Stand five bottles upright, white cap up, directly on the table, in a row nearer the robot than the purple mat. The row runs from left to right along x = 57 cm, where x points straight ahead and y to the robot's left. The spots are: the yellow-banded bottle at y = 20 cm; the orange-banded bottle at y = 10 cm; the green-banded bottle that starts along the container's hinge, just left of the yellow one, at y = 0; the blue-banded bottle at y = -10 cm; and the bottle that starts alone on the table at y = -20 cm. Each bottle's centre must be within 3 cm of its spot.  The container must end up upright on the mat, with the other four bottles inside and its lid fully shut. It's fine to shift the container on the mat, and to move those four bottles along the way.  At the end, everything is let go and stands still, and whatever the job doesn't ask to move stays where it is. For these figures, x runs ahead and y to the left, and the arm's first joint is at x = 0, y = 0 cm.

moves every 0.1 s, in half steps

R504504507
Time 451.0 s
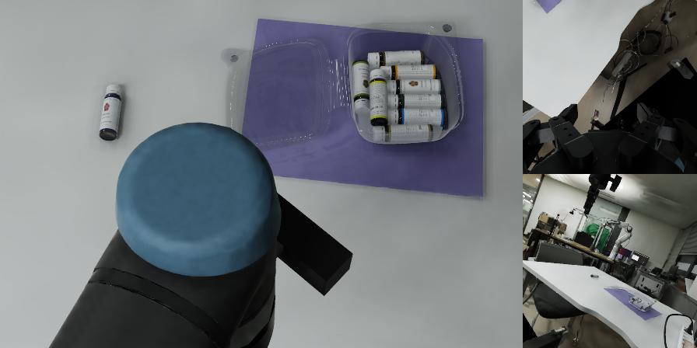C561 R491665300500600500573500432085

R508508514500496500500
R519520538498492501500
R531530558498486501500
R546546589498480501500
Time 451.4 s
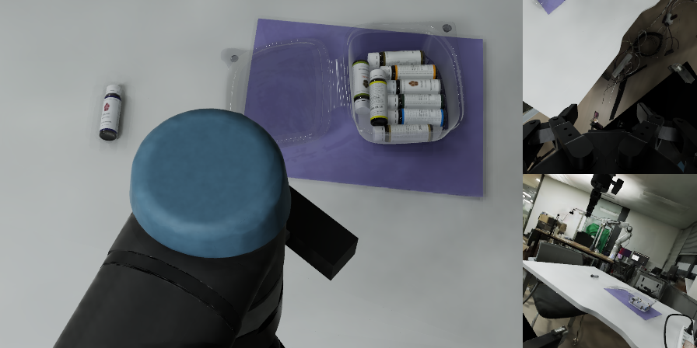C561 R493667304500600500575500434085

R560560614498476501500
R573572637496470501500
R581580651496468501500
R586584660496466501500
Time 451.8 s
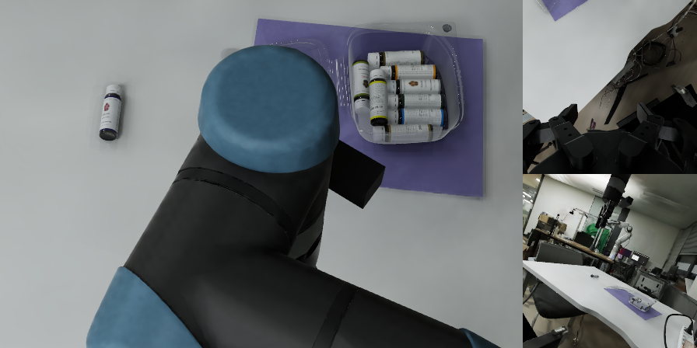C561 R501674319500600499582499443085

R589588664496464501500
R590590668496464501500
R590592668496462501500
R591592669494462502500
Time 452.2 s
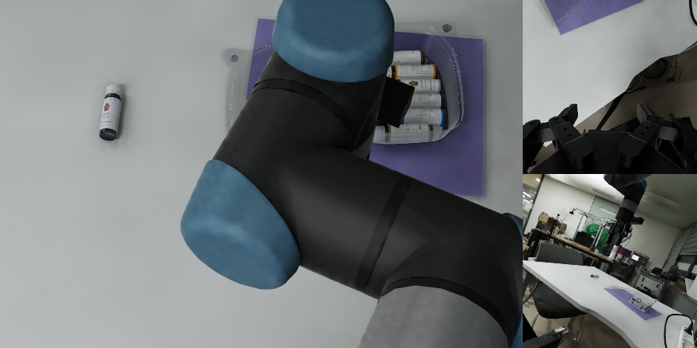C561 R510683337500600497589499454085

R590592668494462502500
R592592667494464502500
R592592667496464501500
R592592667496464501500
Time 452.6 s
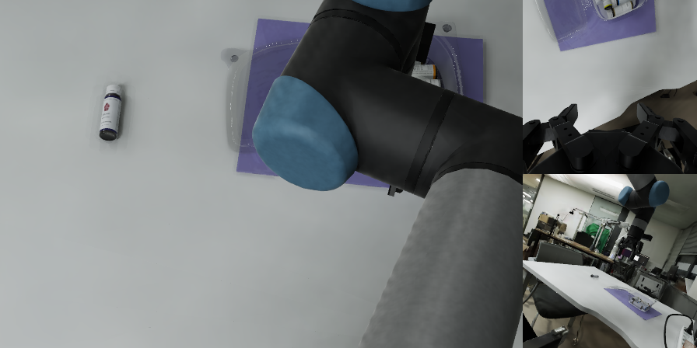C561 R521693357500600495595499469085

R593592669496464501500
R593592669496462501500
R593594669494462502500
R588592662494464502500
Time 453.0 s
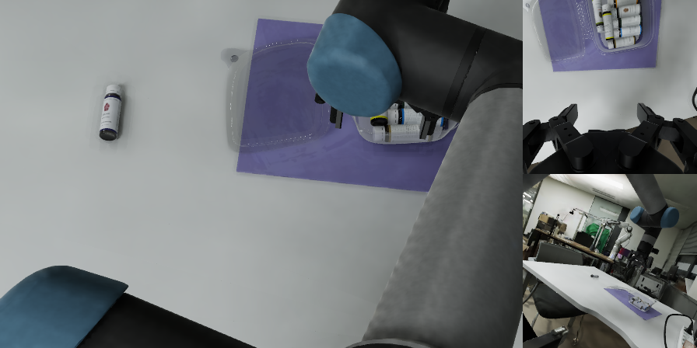C561 R533705380500600494599499486085

R584588655494466502500
R576580638496470501500
R567574624496472501500
R557562602496476501500
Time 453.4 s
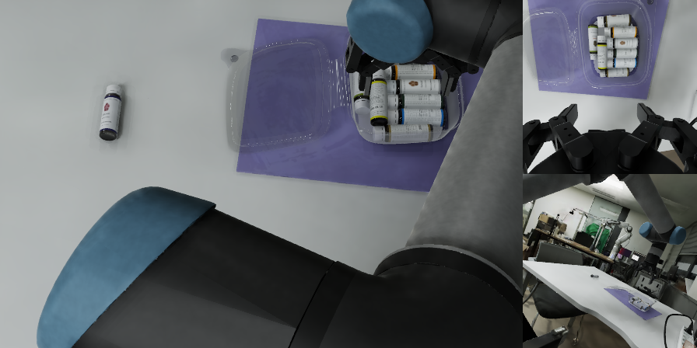C561 R542714398501600493600499499085

R547552584496480501500
R534540559496486501500
R524530541496490501500
R515522525498494501500
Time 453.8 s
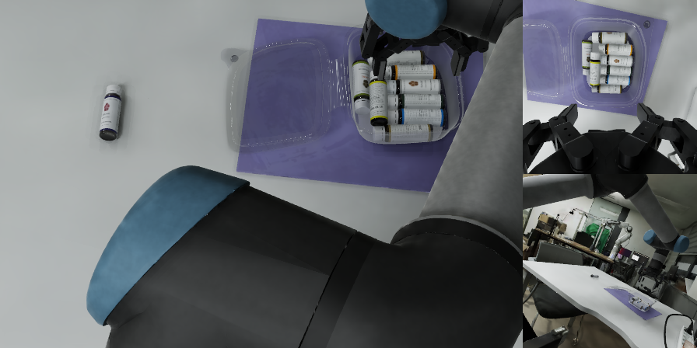C561 R547719407501600492600500506085

R508516512
R504512505
R502508499
R501506498
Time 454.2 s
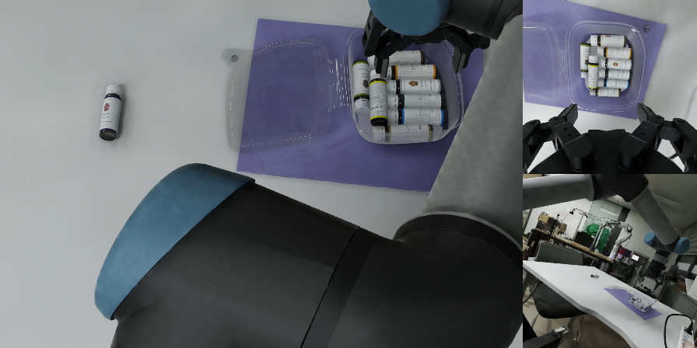C561 R548720408501600492600500507085

R501506498
R501506498
R501504498
hold
hold
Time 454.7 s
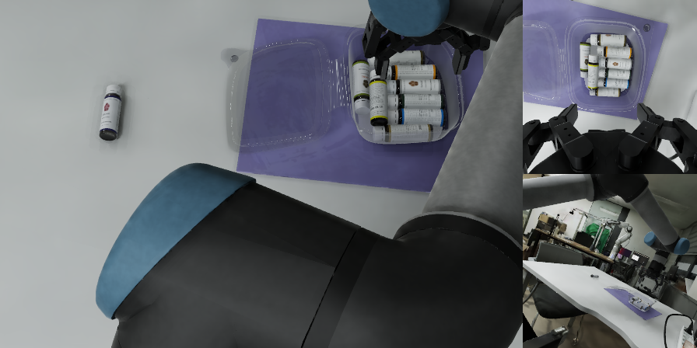C561 R548720408501600491600500507085

hold
hold
R496508507499502502460
R490516515499502502460
R479540535499506504460
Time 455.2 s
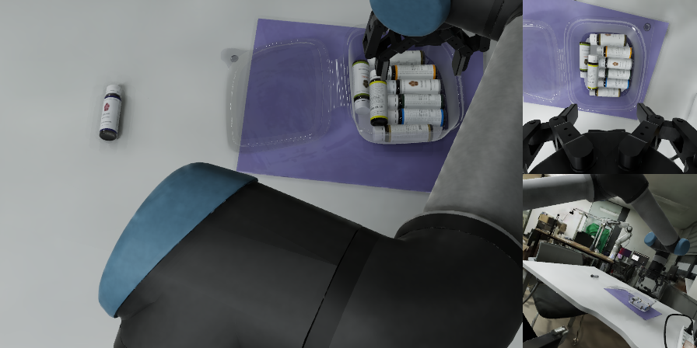C561 R548721408500600491600500506077

R466560556500510506490
R458576570500514508460
R450586579500514508474
R455586569500512508485
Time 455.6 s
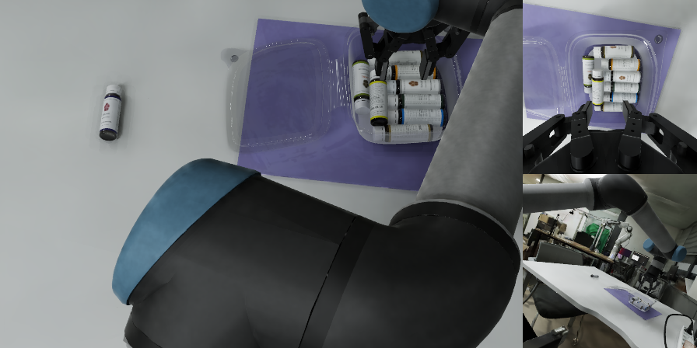C561 R544729415497600491600503502038

R462584555500510506485
R471576536499508504500
R478568519
R486556508
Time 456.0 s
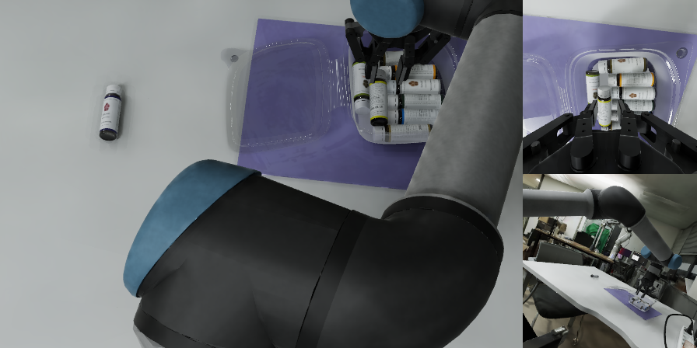C561 R541739420495599490600505498029

R489544505
R492530502
R492520502
R492512502
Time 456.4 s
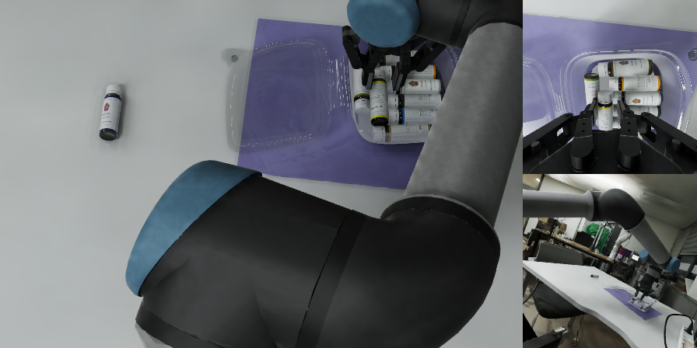C561 R540743420495599490600505497029

R494508502
R494506502
R494504502
R496504501
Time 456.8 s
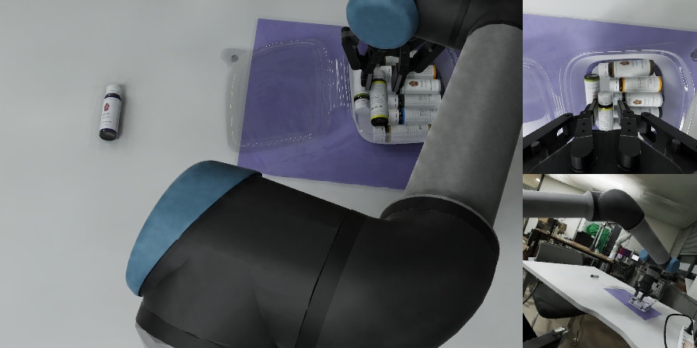C561 R540743421495599490600505497029

R496502501
hold
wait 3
R498500499500498500470
R498500499500498500470
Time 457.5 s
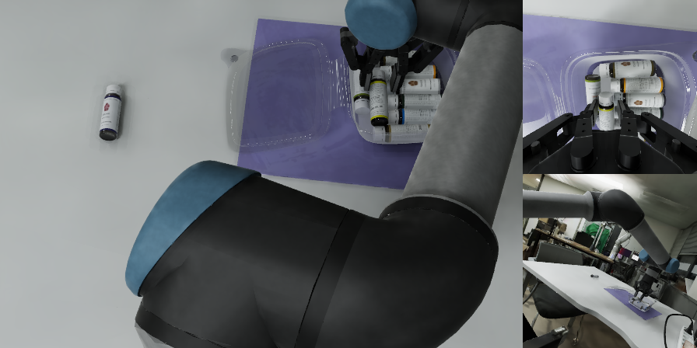C561 R540744421495599490600505497029

R499500498500498500470
hold
R501490498500500500478
R501482498500500500478
R501460498500500500478
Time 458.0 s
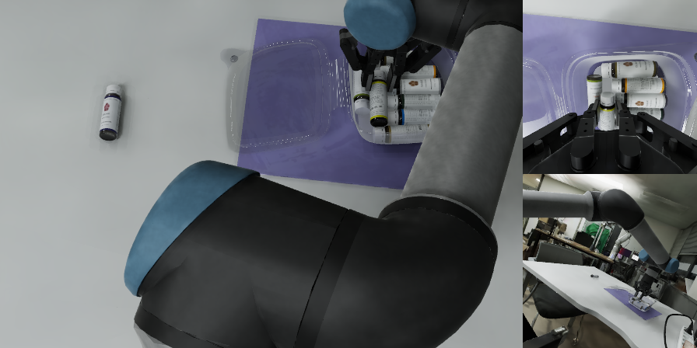C561 R539743421494599490600505498022

R501440498
R502416499
R502398501
R505396503
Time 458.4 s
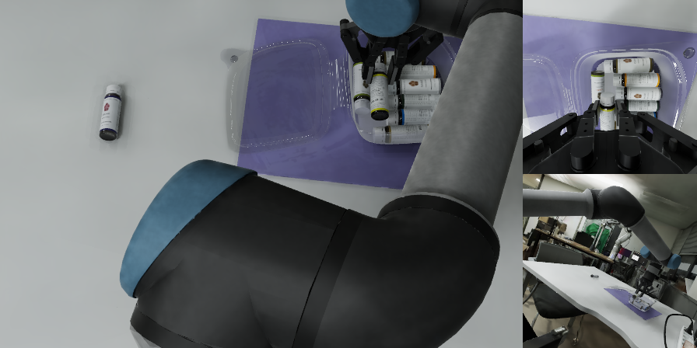C561 R539737420494599490600506498022

R505400503
R506418505
R506434505
R506452505
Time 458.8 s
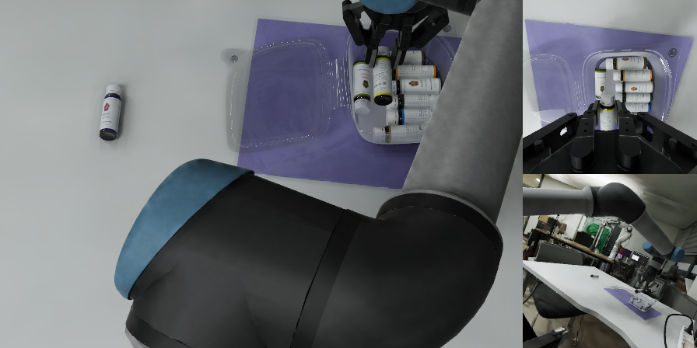C561 R539729420494599490600506498022

R505464503
R505472503
R505476503
R505480503
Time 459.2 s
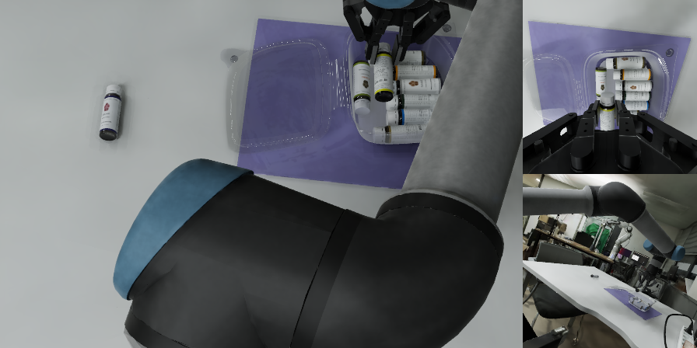C561 R539727420494599490600506498022

R505480503
R505482503
R505486503
R502492501
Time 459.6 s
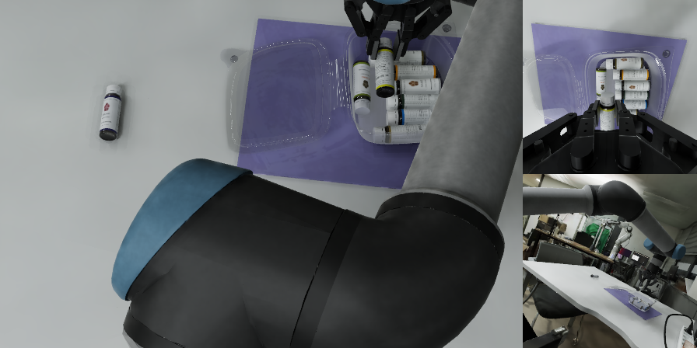C561 R539725420494599491600505498022

R502496501
hold
R502504499
R502504499
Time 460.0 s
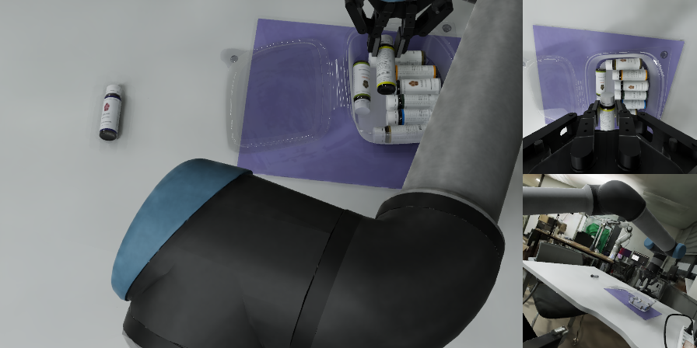C561 R539724421495599491600505498022

R501506498
R499506498
R499506498
R499506498
R499506498
R499506498
R500504500
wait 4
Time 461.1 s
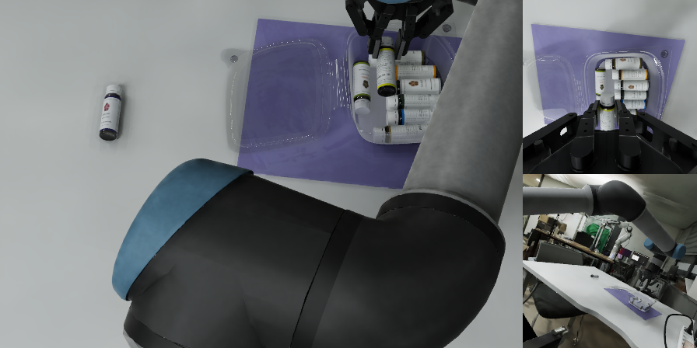C561 R540725420495599491600505498022

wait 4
R493498496503498503490
R487496491506496505490
R467492480512488511490
R450484471517482516490
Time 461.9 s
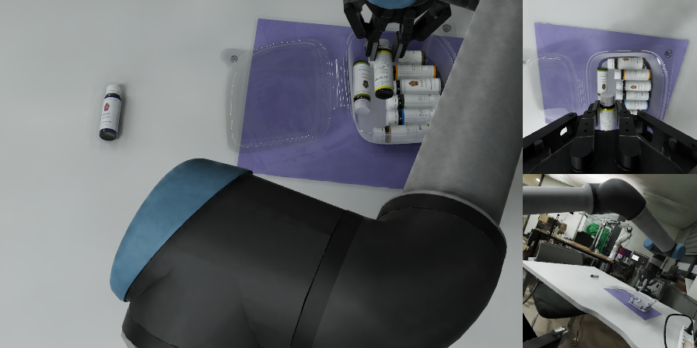C561 R538725420493599492600507500022

R425474455526472524490
R402468443532464532490
R384462431540456538490
R371458423543452542490
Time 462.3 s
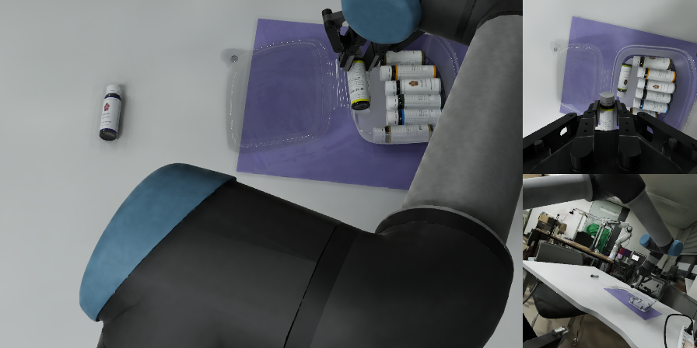C561 R528723414481598502597519515022

R363456417546448545490
R360456413548446544490
R358458412549446546490
R356462413551446546490
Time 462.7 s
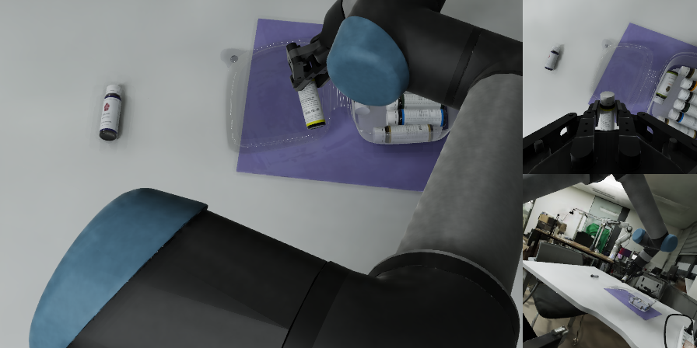C561 R511718404461591513586531540022

R355466411551446546490
R355472411551446548490
R355478409549446548490
R355482409549446548490
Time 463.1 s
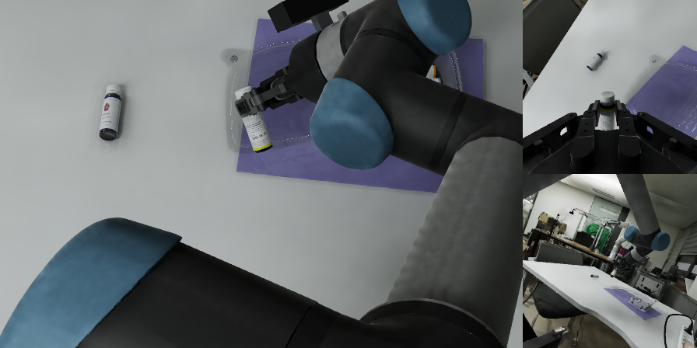C561 R494715393440578519567536565022

R357488408549448548490
R357494408549448548490
R357500408549448548490
R357506408549448548490
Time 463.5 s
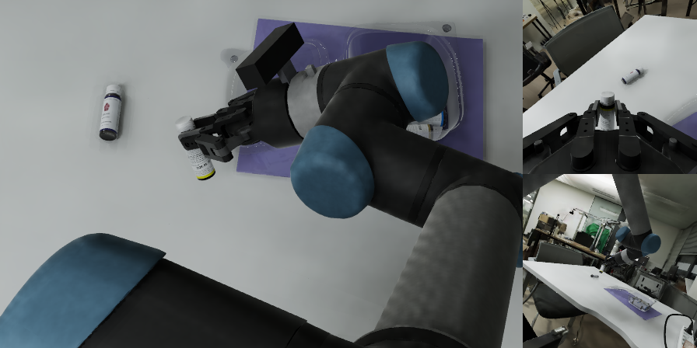C561 R477715383422560517543532584022

R357510408549448546490
R357514408549448546490
R359518410547448547490
R364520410546450545490
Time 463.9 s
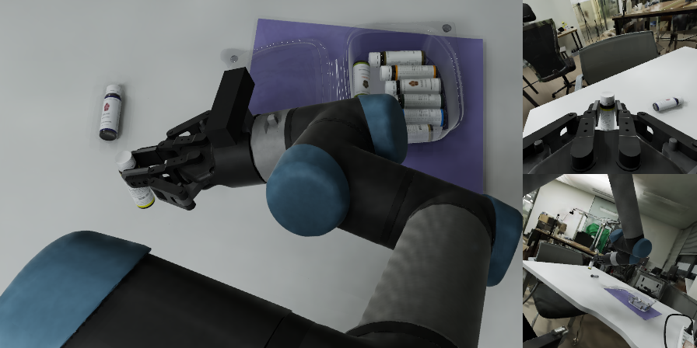C561 R460717372409541508517519597022

R376524417541454542490
R387528427536460538490
R412546442529468529490
R433564457521476523490
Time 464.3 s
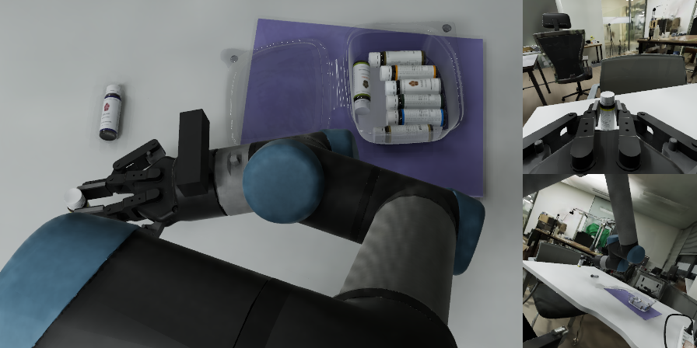C561 R447721363403526497498505600022

R457580473515486515490
R475590484509492508490
R485584492504496505490
R491574496
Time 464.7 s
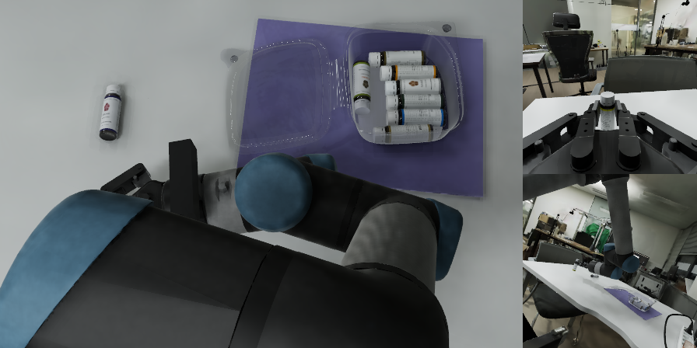C561 R443731360403521493493500600022

R493556498
R496542499
R496528499
R496516499
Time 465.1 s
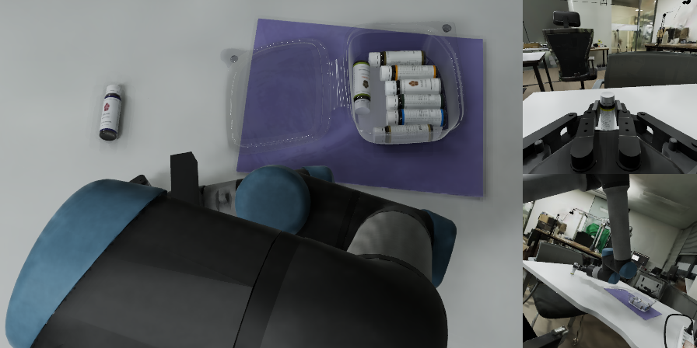C561 R443736360402521493493501600022

R496508499
R498504501
R498502501
hold
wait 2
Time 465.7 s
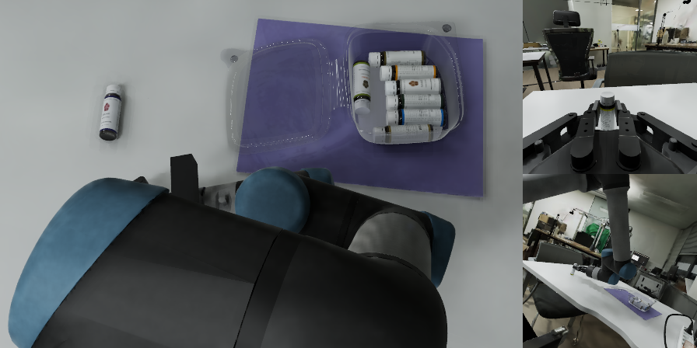C561 R443737360402521493493500600022

R498500501502500499521
R498500501502500499521
R500500500500500500521
R500500500500500500521
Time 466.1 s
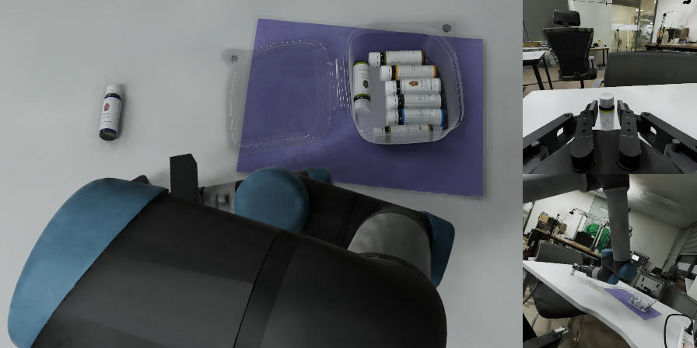C561 R443737360402521493493500600036

R508492500500500500513
R516484499
R540466503
R562448505499502498500
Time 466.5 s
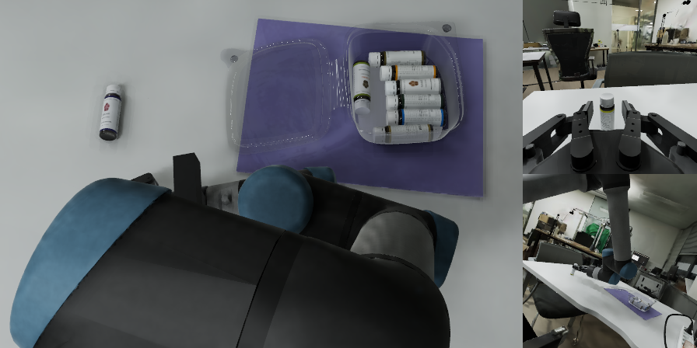C561 R444737360402521493493500600042

R582446518491510490540
R596448528484518482540
R613456544473532470540
R627462557464542461540
